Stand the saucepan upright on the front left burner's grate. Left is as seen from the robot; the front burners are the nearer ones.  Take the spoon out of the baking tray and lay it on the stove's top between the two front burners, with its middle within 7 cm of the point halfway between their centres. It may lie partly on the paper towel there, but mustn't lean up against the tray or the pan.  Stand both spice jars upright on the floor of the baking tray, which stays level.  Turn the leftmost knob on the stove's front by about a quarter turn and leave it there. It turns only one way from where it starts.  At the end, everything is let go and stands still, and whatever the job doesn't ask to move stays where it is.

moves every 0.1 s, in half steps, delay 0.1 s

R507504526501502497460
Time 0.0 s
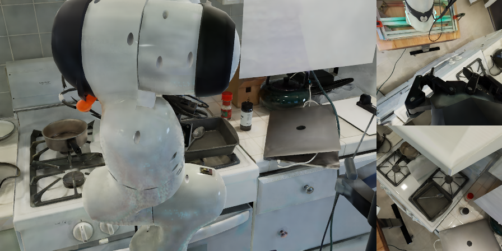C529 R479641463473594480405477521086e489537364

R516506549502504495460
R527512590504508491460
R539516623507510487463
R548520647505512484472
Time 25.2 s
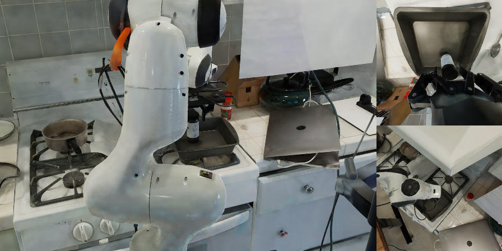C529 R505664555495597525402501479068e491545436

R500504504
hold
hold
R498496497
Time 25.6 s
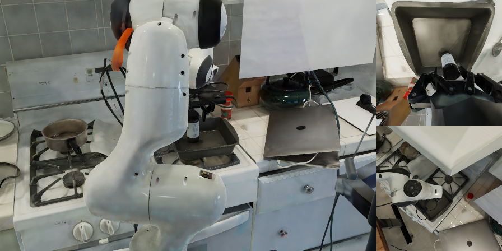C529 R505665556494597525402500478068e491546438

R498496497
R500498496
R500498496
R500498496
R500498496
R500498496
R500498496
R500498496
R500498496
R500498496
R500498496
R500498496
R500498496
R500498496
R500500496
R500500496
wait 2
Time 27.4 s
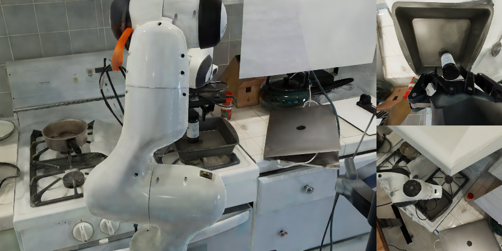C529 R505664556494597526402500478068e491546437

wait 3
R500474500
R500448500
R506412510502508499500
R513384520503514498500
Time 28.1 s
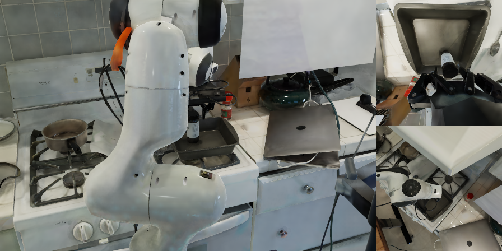C529 R505661556494596526402500478068e491545436

R525398541509530495500
R537426557512540493500
R544468567513548490500
R548496578515550490500
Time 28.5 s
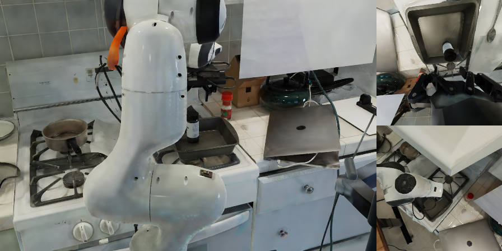C529 R508646560498595532400500492068e490542431

R550510589517552490500
R550518598519552489500
R552518602519552489500
R552516606520552487500
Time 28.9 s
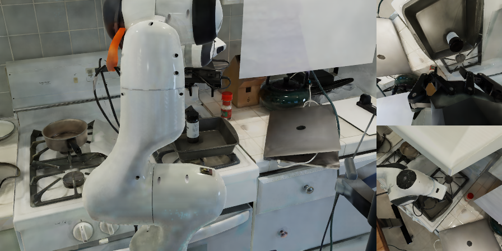C529 R514644568509592538402502518068e489545435

R552514606520552487500
R550512607522552486500
R550512610522552486500
R550512610522550486500
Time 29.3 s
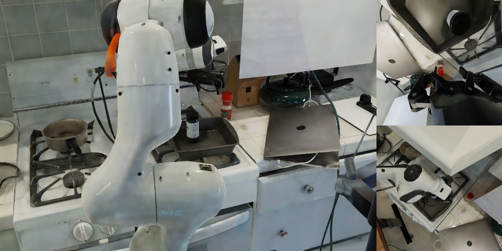C529 R522645579524588541412502547068e485551444

R551516611522548486500
R551522609521546484500
R550532598516538484500
R544540588510528485500
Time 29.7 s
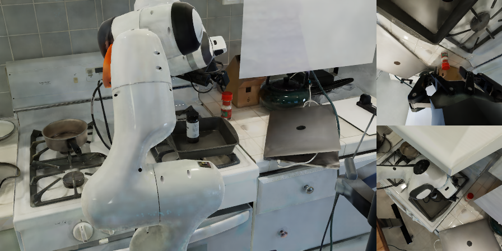C529 R528646589534584543423498564068e481559452

R530534566507518487500
R518522549503510489500
R508514535502506492500
R503506526501502493500
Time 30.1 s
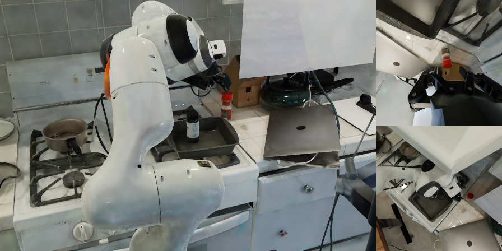C529 R532650596541581542430498571068e480567458

R503506521499502494500
R504508519499502494500
R503508517
R503508514
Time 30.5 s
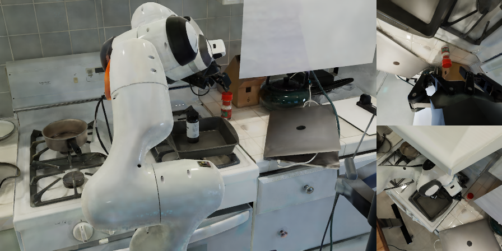C529 R532650598542581542430499572068e479569459

R503504510
R505500504
R502496499
R501494497
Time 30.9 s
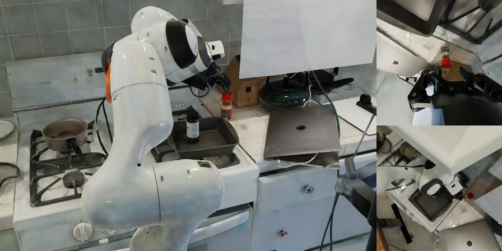C529 R533651599544580542430501572068e480571461

R498496497
R497498495
R497500495
R497500495
R497500495
R497500495
R497500495
R497500495
R497500495
R497500495
R497500495
R497500495
R497500495
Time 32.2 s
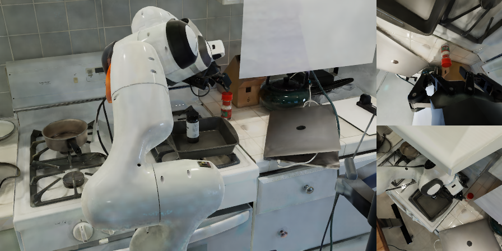C529 R533651599544580542430501572068e480571461

R495500496
R496500497
R496500500
hold
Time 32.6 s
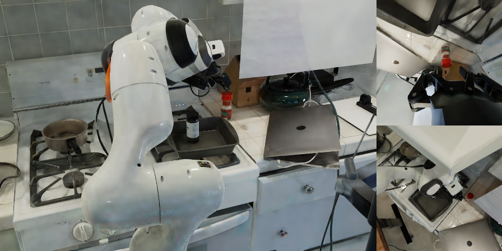C529 R533651599543580542430500572068e480571461

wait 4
R508516510
R513534520
R526558534
R538578548
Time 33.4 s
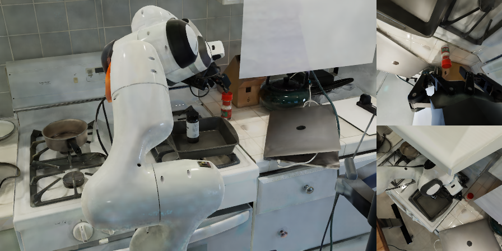C529 R532652599543580541430500572068e480572461

R544580558
R544576563
R537564562
R528552558504496500500
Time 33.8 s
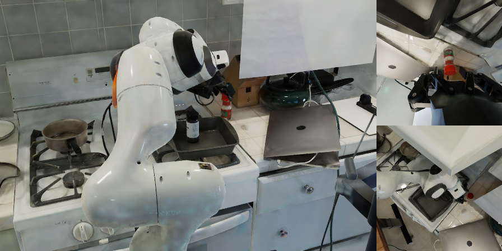C529 R538662601544581539431502572068e483579465

R517536550505496502500
R506522540
R502514533504498503460
R499510528504498503460
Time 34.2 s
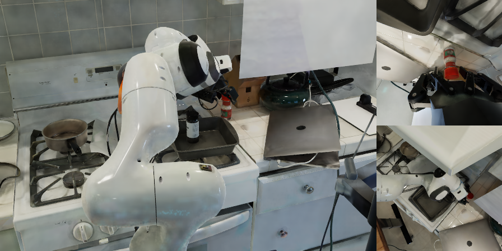C529 R541667605544580540431502572066e486585468

R499510523504498503460
R500514521501498502460
R501512518501498502460
R502512515503500501460
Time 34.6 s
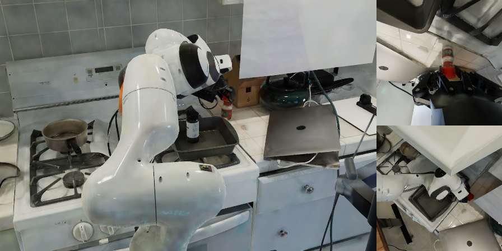C529 R541666607543580541430501572042e486587469

R500512512503500501460
R499512510502500499460
R498512508
R498512505
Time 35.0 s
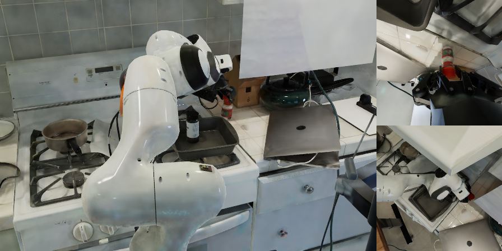C529 R541666608543580542430500572042e487588469

R497512504
R499512503
R498498501
R498484501
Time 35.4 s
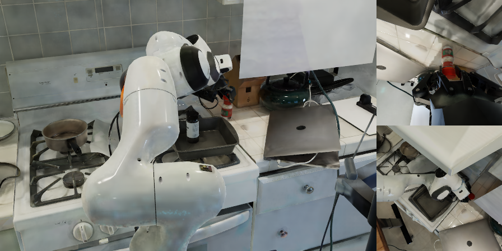C529 R541666608543580542430500572042e487588469

R498468501
R498452501
R498452501
R500454500
R501460497
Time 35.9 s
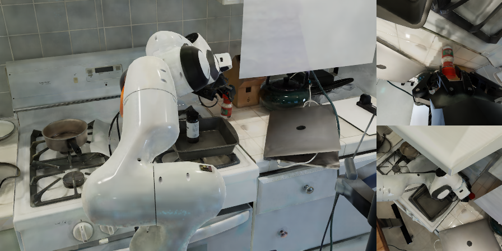C529 R540665608543580542430500572042e487588469

R503464496
R502466495
R502468495
R499478494
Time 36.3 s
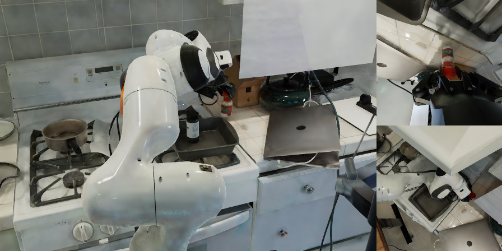C529 R541662609543580542430500572042e487587469

R499490494
R496502493
R496508493
R497508495
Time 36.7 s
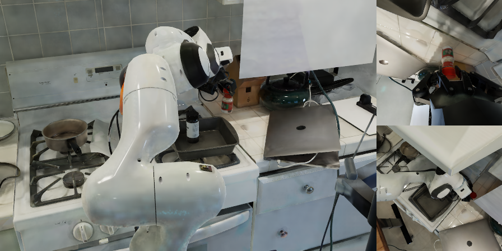C529 R541660609544580542430500572042e487586468

R498504497
hold
R501496502
R502496503
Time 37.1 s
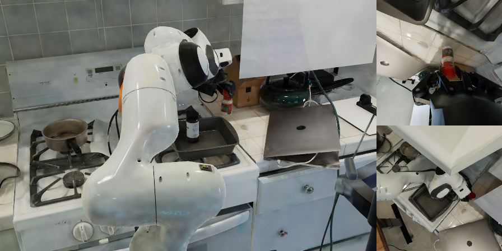C529 R540661608544580541430501572042e486586468

R502498503
hold
hold
hold
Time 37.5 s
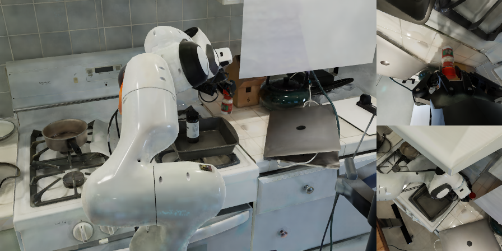C529 R541660608544580541430501572042e486585468

hold
hold
R489480492
R479458482
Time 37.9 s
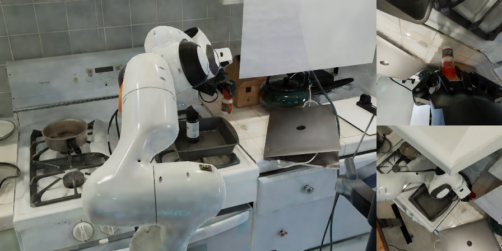C529 R540660608544580542430501572042e486585468

R462426460
R446400441498500501490
R442406404498492501490
R443420374497486502490
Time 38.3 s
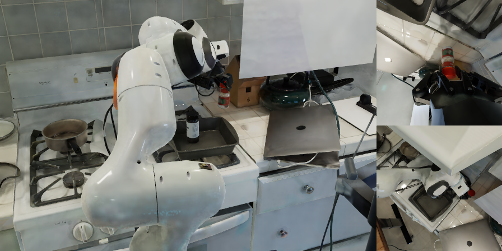C529 R535648605543579544429499571042e482574462

R454456343496472500490
R459484324493462499490
R464500323493452499490
R464504332493446499490
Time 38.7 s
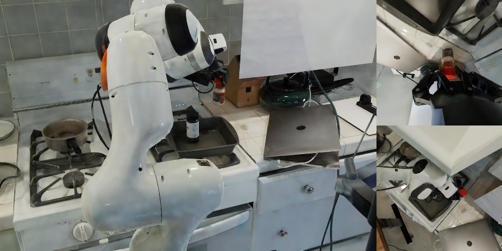C529 R530643586537579550420499561042e481556449

R461498348496442500490
R460492362496440500490
R461484373497440499490
R467480383499444498490
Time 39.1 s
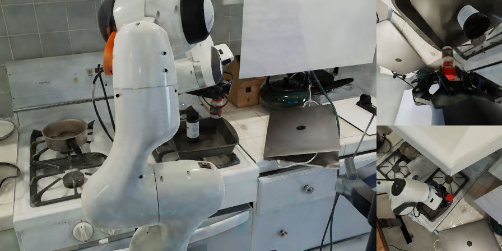C529 R526645568524580555409499540042e486545435

R477476414501456497490
R482478427503462496490
R488482445502468495490
R490484446502468495490
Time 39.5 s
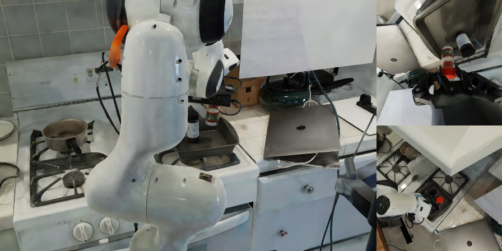C529 R522645554509581559402498518042e493538422

R492486452502470495490
R492500449503470496490
R491504459501472497490
R485518453502468499490
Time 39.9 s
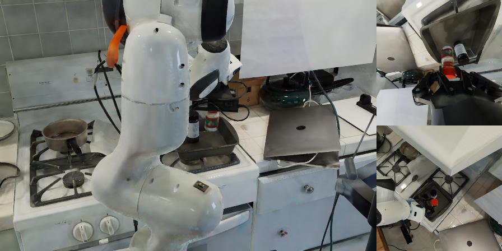C529 R522646546504580560400500507042e492537418

R485512469500472500490
R488532482503478501490
R488552495503484501490
R489554509504488503490
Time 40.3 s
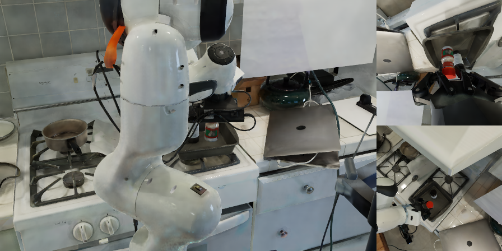C529 R521652539499581559400501497042e492536417

R493552520504492503490
R501538531504494503490
R506526540505496502490
R508512544505498502490
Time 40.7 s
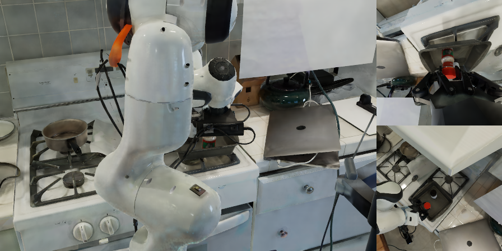C529 R519660535496581558400500493042e494537420

R505512538
R505512534503500501527
R504512532503500501527
R504510532504498503527
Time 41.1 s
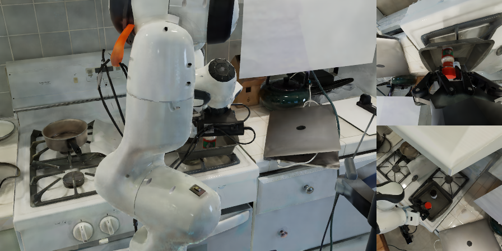C529 R519660536497581559400501493046e495538421

R505508534504498503519
R507500533504500503510
R505496525
R502494515
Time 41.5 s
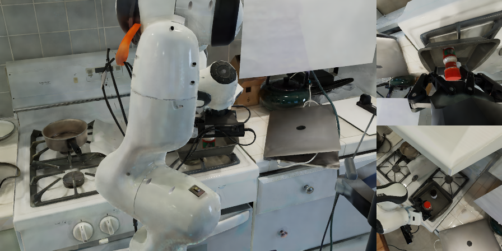C529 R520662539496580560400500493069e497539424

R497494504
R496494497
R497496495
R499496494
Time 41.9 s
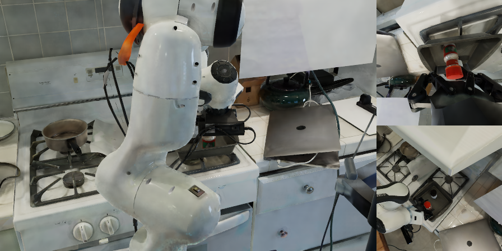C529 R520662541495580560400500493069e498540425

R499498494
R499498494
R499498494
R499498494
R499498494
R499498494
R499498494
R499498494
R500498496
hold
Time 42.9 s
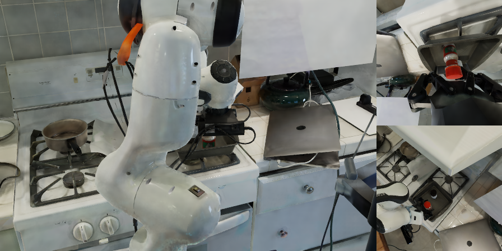C529 R520661540496580560400500493069e498540424

hold
hold
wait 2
R498474501
R498446501
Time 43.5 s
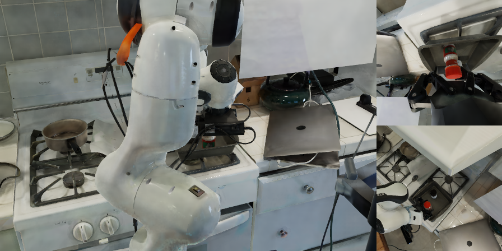C529 R520661540496580560400500493069e497539423

R481408499498498501482
R460380495496496500482
R413402484487492498485
R374434476482488496495
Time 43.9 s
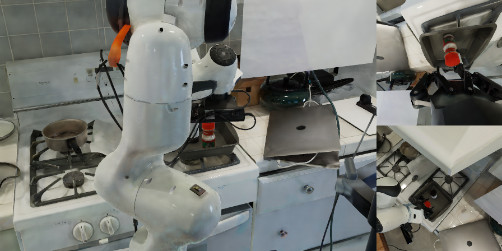C529 R518649543496580559400501491053e493537418

R347474471476486495500
R340500472474486494500
R341510478474486494500
R345512485474486494500
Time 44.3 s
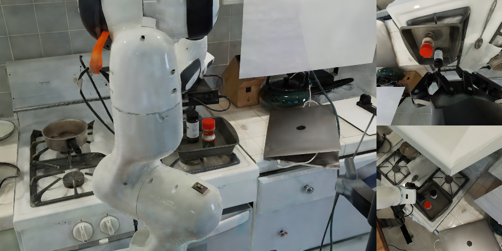C529 R495644540494587550401503483050e485534409

R348510491474486494500
R348504498474486494500
R345500506474484494500
R342500512475484496500
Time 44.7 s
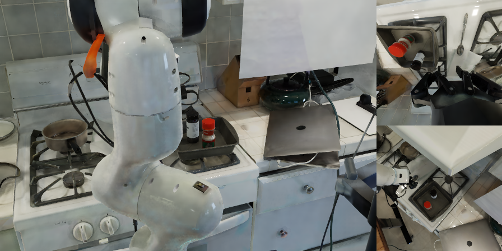C529 R472646535495593537403505476050e482534409

R338504517475484496500
R335508521474484498500
R332512523472484499500
R331512525472484499500
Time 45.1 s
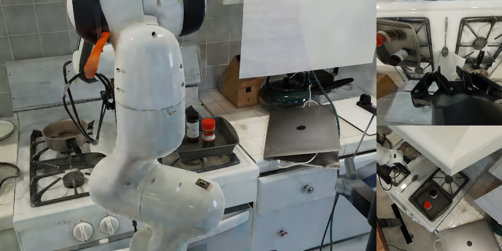C529 R445646533498597524406506466050e481536415

R329514526472482499500
R328518527470482500500
R332526527470484500500
R336534527472486499500
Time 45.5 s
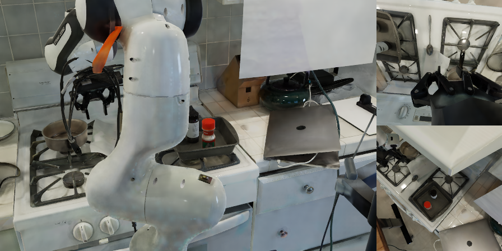C529 R425647532500599513409505459050e480540426

R370548529478488501500
R400558530480492502500
R441548530486496503500
R468532529490498503500
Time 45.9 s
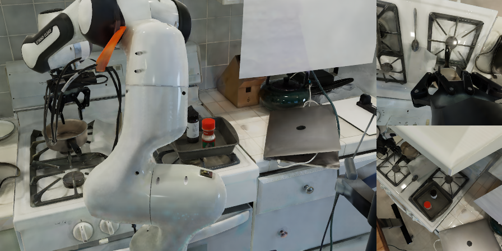C529 R407652532501600503412503453050e477548439

R485514527495500503500
R489504522
R491500517
R489500513
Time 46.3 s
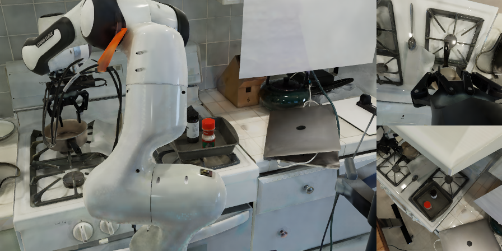C529 R405655533500600501412501453050e476551443

R491504512
R491506509
R497506506
R499504503
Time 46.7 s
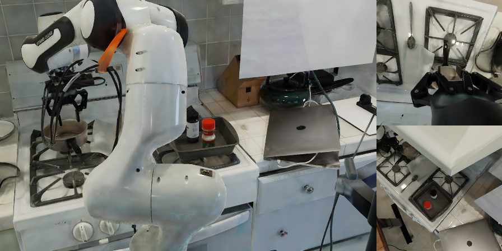C529 R404655535500600500412500453050e475552445

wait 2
R502496499
R501496497
R503496498
R503496498
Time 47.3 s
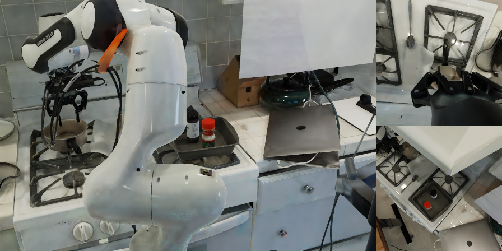C529 R403655535500600500412500453050e475553445

R503498498
R503498498
R503498498
R503498498
R503498498
R503498496
R503498496
R503498496
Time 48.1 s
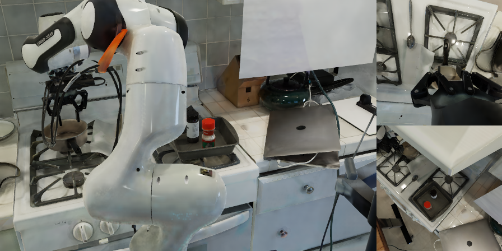C529 R404655535500600500412500453050e475553445

hold
R501502497
R501502497
R501502497
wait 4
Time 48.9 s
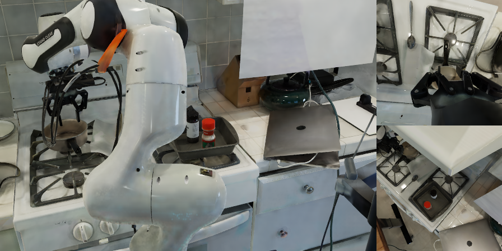C529 R404655535500600500412500453050e475553445

R497524499
R498548501
R497580502
R492604507
R487608510
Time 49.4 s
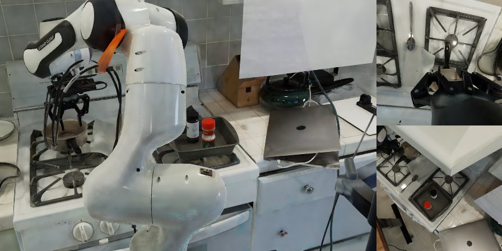C529 R406660534501600499412501452050e475553446

R483602511
R482582512
R483566514
R483544514
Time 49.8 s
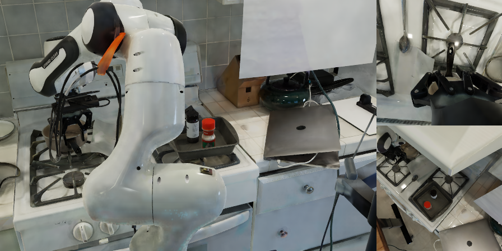C529 R406673533501600499413500451050e474557449

R483528514
R482518512504504503460
R482512512504504503460
R484512513504504503460
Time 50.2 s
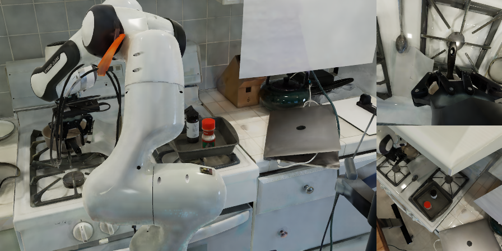C529 R406676533501600499413500451042e474559451

R484512513504504503464
R486512512503504501473
R490512510501502502481
R491510509501502502481
